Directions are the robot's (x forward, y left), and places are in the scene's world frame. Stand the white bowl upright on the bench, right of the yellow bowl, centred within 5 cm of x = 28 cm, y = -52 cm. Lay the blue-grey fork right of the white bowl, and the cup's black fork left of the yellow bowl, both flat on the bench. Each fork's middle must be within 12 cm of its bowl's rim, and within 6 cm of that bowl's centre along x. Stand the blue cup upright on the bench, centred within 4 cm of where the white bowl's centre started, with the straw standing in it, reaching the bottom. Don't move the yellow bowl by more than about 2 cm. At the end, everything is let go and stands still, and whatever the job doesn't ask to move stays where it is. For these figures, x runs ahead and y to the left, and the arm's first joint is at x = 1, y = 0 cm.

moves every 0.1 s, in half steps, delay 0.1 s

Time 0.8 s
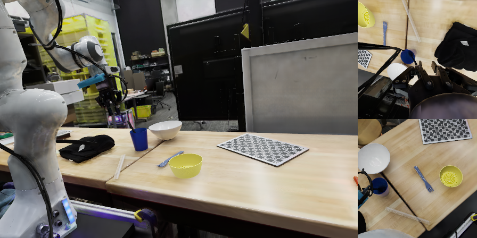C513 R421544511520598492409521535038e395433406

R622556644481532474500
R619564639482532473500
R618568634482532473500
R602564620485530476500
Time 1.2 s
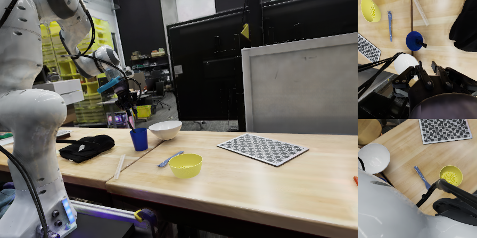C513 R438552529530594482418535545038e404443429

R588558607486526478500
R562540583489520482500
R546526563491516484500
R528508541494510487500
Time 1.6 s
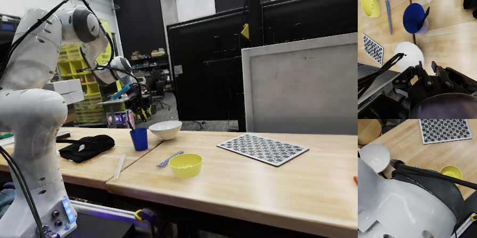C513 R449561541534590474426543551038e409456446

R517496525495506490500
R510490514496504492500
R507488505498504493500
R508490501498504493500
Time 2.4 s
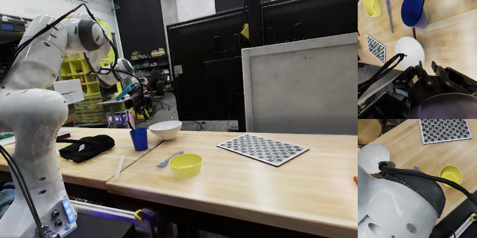C513 R451561544537588472429547552038e409461450

hold
hold
hold
hold
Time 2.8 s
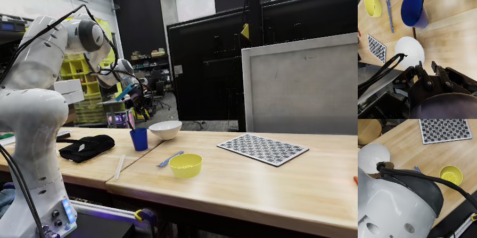C513 R451561544538588471429547553038e409462451

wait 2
R501504496
R505512493
R513528488
R519544481
R523556476
R526564475
R522558478
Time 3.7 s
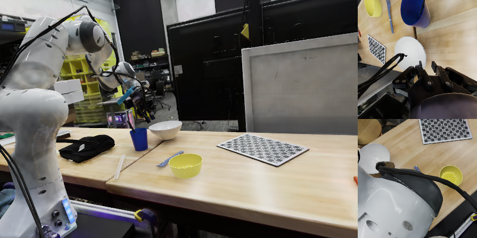C513 R454567541538587470430549552038e410463451

R519548483
R510532489
R505520493
R501512496
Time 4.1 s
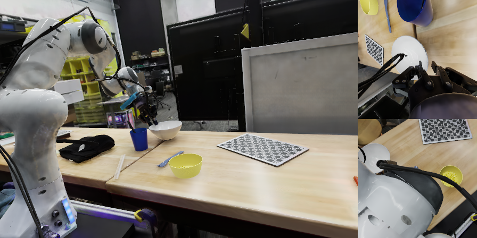C513 R456573539538587469430549552038e411464452

R501508496
R501508498
R501508496
R501508496
R501508496
R499504496
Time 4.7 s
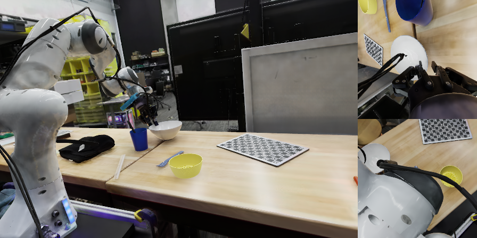C513 R456574540538588470429548552038e411464452

R498500495
R498494495
R495492496
R495490496
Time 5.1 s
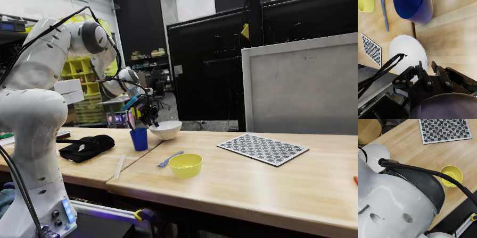C513 R457574539538588471429547552038e412463451

R496494499
hold
hold
hold
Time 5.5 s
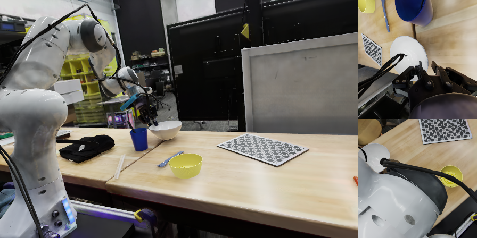C513 R456573539538588472429547552038e411462451

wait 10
R501504503
R501508503
R501510503
R501510503
R503506503
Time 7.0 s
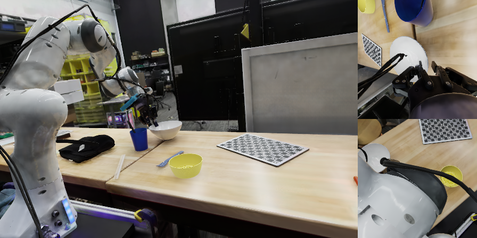C513 R456574538537588471429547552038e412463451

R502504505
R502502505
R502500505
R502500505
R502500505
R503500503
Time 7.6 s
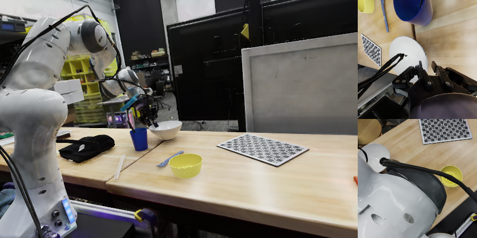C513 R456575539537588471429547552038e412463451

hold
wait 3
R500500500500500500462
R500500500500500500462
R500500500500500500465
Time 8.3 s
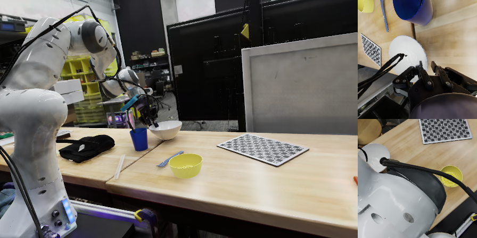C513 R456575539537588472429547553025e412463451

R500500500500500500475
R500500500500500500485
R500500500500500500493
R500500500500500500493
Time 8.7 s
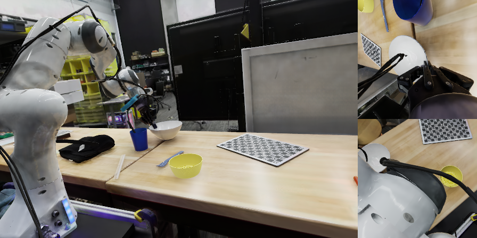C513 R457575539537588472429547553007e412463451

R500500500500500500493
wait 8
R500494500
R500488500
R502476494500502500493
R506464489
R519446471500508500493
R529430453500512500493
R546418423497520501493
R554410394497526503493
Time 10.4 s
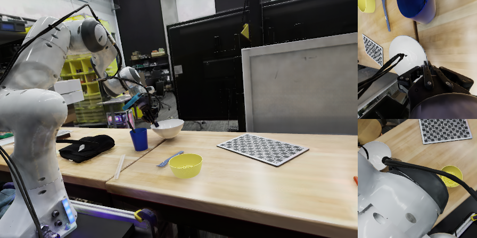C513 R462571538537588471432547556007e413461449

R564416364497530503493
R571422345497534503493
R574432331497536503493
R573440326497538503493
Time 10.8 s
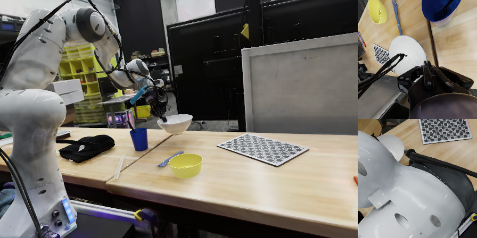C513 R476563521533588466441547565007e416455441

R569446327499538504493
R567450331499538504493
R565456336501538503493
R564460340501538503493
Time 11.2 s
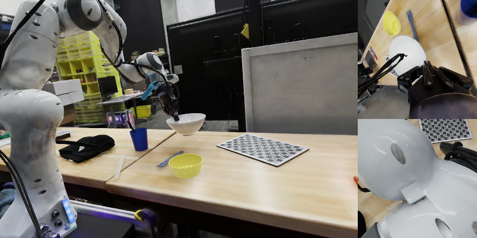C513 R492558498526587459454549574007e419449432

R565468345503538503493
R566476347503538503493
R566484352503538503493
R568492354505538504493
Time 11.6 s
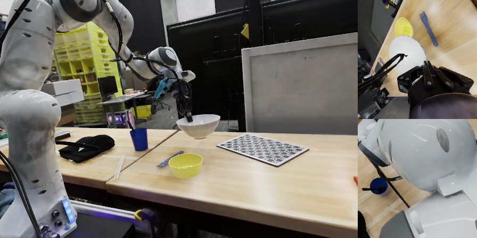C513 R506557476517587454470549582007e423446426

R568498359506536502493
R569502361506536502493
R571506362503536503493
R574510367503536503493
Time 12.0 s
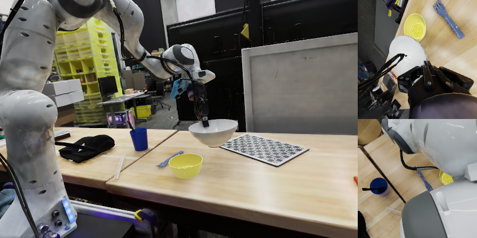C513 R520558453509587452487549586007e428446421

R577516374503534503493
R581518382503532503493
R575524399503528503493
R570530414504524506493
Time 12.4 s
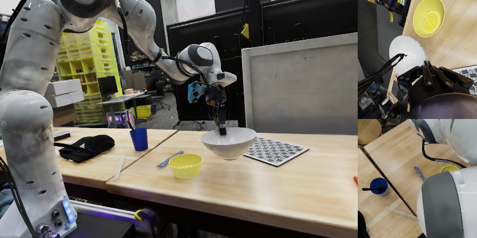C513 R532562432500587451503548587007e434449419

R555536441504516506493
R542540458502512505493
R526540479502506505493
R515540494502502505493
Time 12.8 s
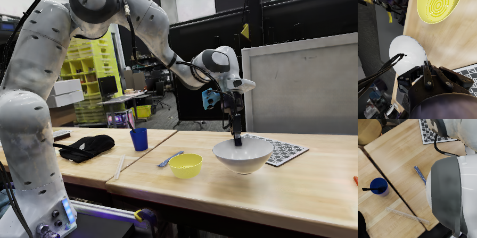C513 R539569422496588452511548587007e441454419

R507530505
R502520507
R500508506
R499500504
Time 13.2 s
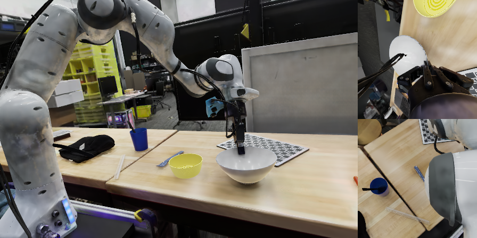C513 R540576422495587451511549587007e444457421

R499494504
R497496503
R497496503
R497494503
R497494503
R497494503
R497496503
R497496503
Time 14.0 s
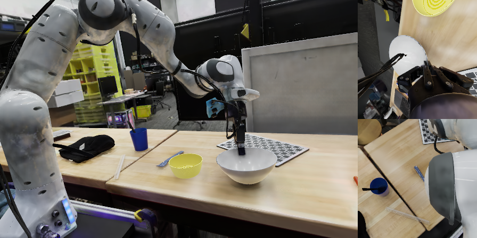C513 R541575422495588452511548587007e444458421

R495496502
R495496502
R495496502
R495496502
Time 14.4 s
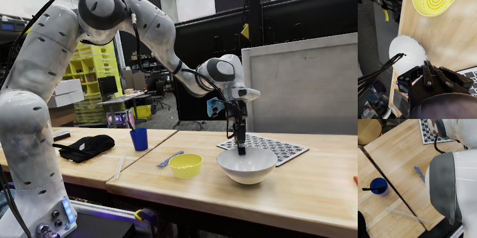C513 R541575423495588453510547588007e444458421

R496496501
R496496499
R497496497
R499496497
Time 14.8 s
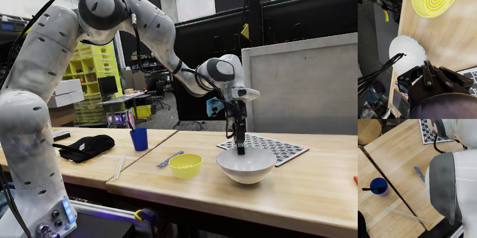C513 R540575423494588453510547588007e444458421

R499496497
R499496497
hold
hold
R501500498
R501502498
R501504498
R500506500
R500506500
R500508500
R500510500
R501510498
R501510498
R501510498
R501510498
R501510498
R501510498
R501510498
R501510498
R501510498
R501510498
R501510498
R501510498
R500500500
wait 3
R500500500500500500528
R500500500500500500528
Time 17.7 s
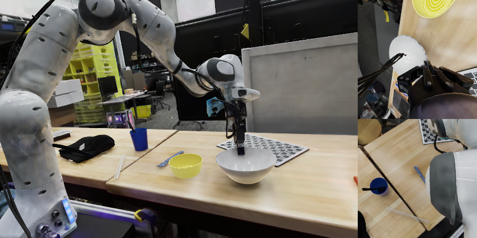C513 R540575423494588453510547588007e445458421

R500500500500500500528
R502498501500500500518
R504494501501500498509
R503492503
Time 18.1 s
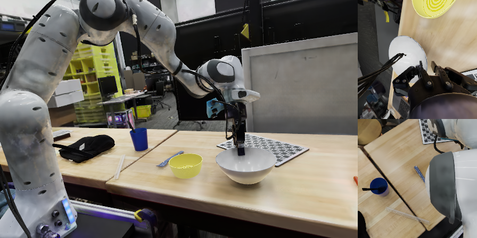C513 R540576423493588453510548587035e445458421

R503492503
R502492501
R502492501
R500492500
R500492500
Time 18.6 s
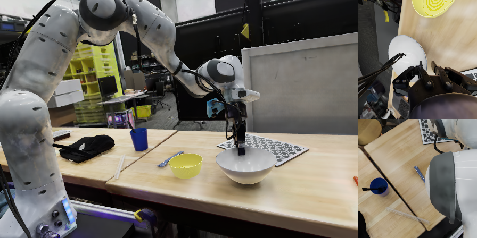C513 R540576423494588453510547588035e445458421

R500494500
hold
hold
hold
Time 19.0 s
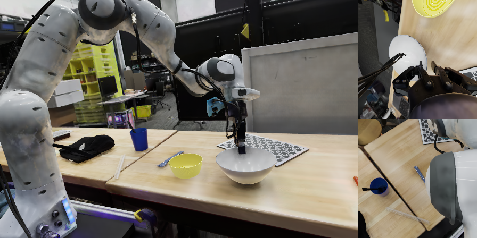C513 R540575423494588453510547588035e444458421

hold
hold
hold
hold
hold
R496502499
R496502499
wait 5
R501492504
R499486508
R499472516
R498456525502498501500
R484446539505490504500
R470442549509482505500
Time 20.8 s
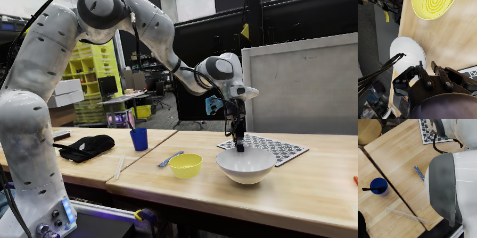C513 R540572425495588453510547588035e442456420

R436454562516466510500
R406468569521452512500
R371488572529436514500
R349502575535426514500
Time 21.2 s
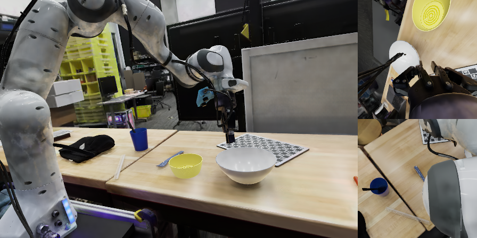C513 R530567436498591459492540591035e435449418

R333510573537420515500
R325512571539418516500
R323512570541418516500
R325510572543418517500
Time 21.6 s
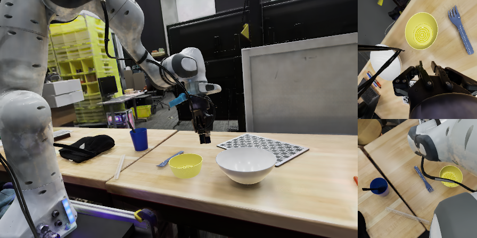C513 R507571448503597475454524585035e423440411

R344514566542426514500
R363520560538434513500
R397530547531448509500
R423540539525458507500
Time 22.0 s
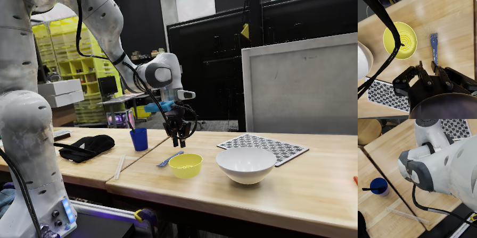C513 R484576458501600492426506567035e414435405

R459546526518474502500
R483550519513484500500
R501544515509492499500
R510542514508494501500
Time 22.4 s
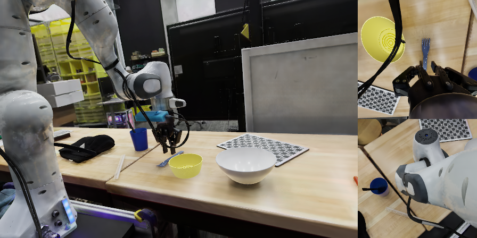C513 R477582459500600497420502559035e414435406

R514532515506496500500
R516524516506498500500
R518514517506498500500
R518510517506498500500
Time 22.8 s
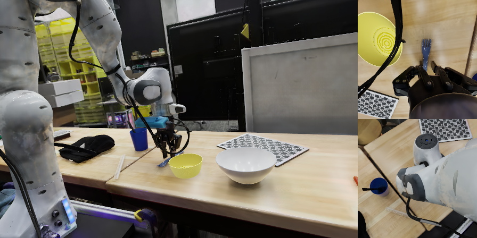C513 R477587459499600497419501559035e416437408

R519506519507498498500
R519504519507498498500
R519502517507498498500
R518502517506498500500
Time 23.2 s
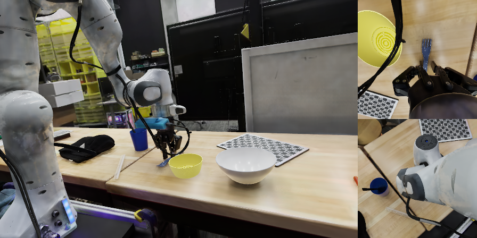C513 R477587459499600497419501559035e416437409

R518502517506498500500
R518502517506498500500
R516502514
R513502511
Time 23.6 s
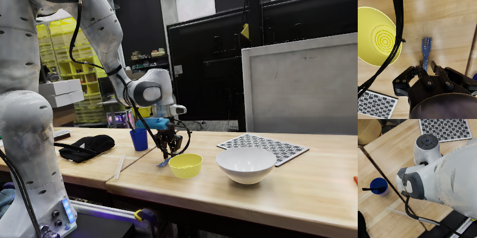C513 R478587460500600499419500558035e417437409

R509502505
R506502502
hold
hold
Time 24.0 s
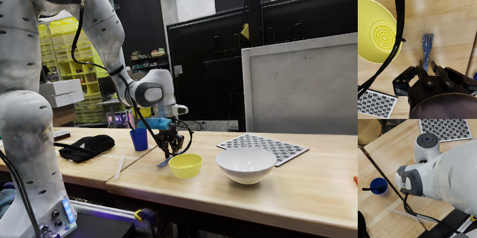C513 R479588461499600500418500558035e418438410

hold
hold
hold
hold
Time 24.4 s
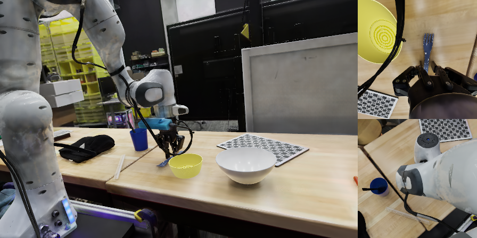C513 R479588461499600500418500558035e418438410

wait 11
R498498499500500500465
R498498499500500500465
R498498499500500500467
R498498499500500500478
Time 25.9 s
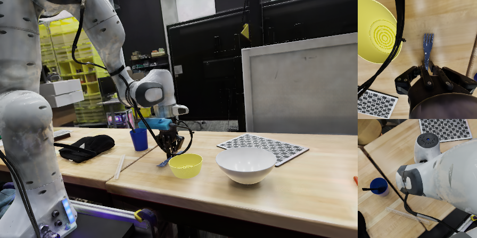C513 R479588461499600500418500558015e418438410

R498498499500500500485
R498498499500500500485
R498498499500500500485
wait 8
R500492500
R500482500
R506460496
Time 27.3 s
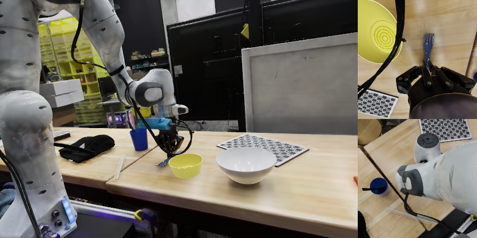C513 R479587461500600500418500558015e417437409

R510440491
R522410478497498501490
R536386468498496499490
R564378450498494499490
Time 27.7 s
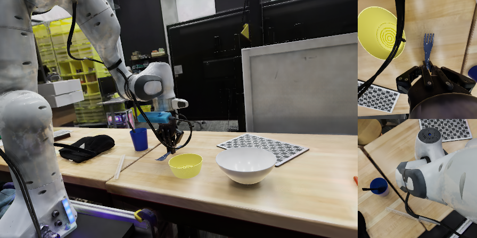C513 R481577460499600501419499558015e412435404

R584378436498492499490
R604400420496490499490
R617422412496488501490
R630452405496488501490
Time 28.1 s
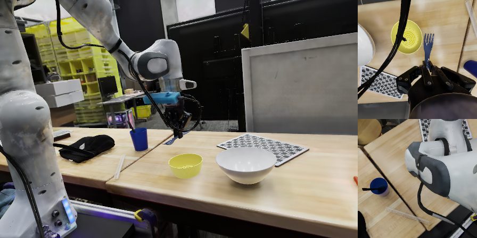C513 R493560451500600502417499555015e408432396

R642476403495488502490
R649494401493488502490
R656506404492488504490
R659512407494490504490
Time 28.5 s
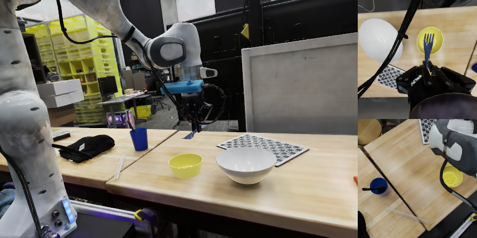C513 R512555434502600502414501551015e412433395

R662514410496490505490
R664514411496490505490
R665514409496490505490
R667514410496488505490
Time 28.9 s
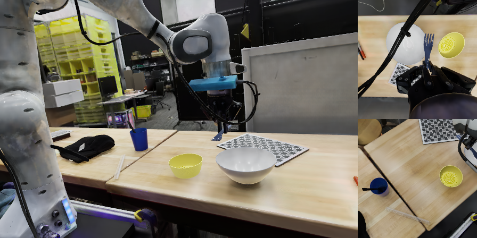C513 R532554419502600501412501548015e424438398

R667516410496488505490
R664528411496488505490
R661540414496488505490
R652566422497488503490
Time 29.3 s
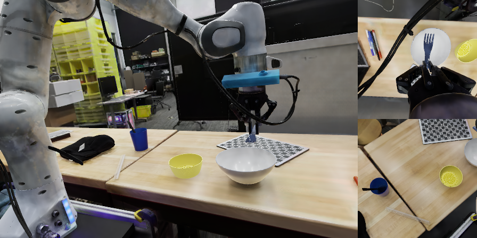C513 R552553405501600501410501543015e439446400

R644586427497488503490
R626612442497490503490
R609628455498490506490
R586632473499492504490
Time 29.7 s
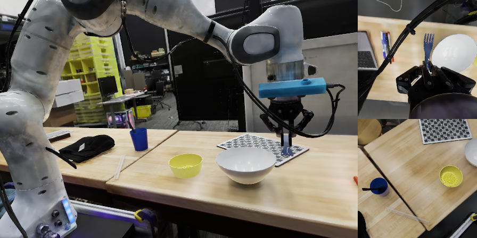C513 R568564393501600500408501540015e453459399

R570628482499492504490
R551610494499494502490
R540592501
R532572505
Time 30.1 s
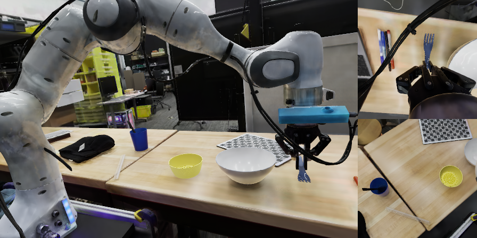C513 R574579390499600499408499538015e462470398

R528558505
R523546506
R521538505
R520534505
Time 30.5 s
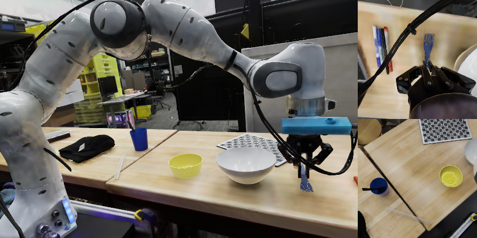C513 R575583391499600499407499538015e464473398

R518532502
R518530502
R518530502
R518530504
R518530504
R518528504
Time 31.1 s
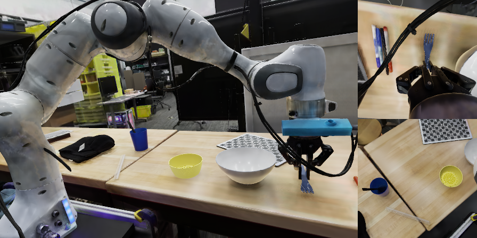C513 R575584391499600499407499538015e464474398

R516526503
R512518502
R508510501
hold
